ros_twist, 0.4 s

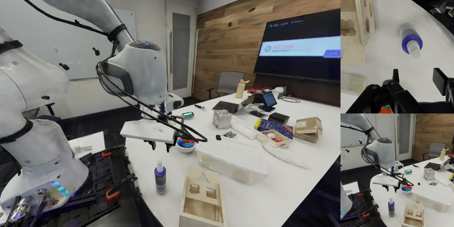R 334 -112 271, 12 9 -99, -71 70 -2, 52. Camera 186 -431 590, 46 77 -44, 86 -51 -1

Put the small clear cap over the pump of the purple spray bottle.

twist: {linear: {x: 0.000, y: 0.002, z: -0.001}, angular: {x: 0.01, y: 0.01, z: 0.00}}
gripper: {position: 0.052}
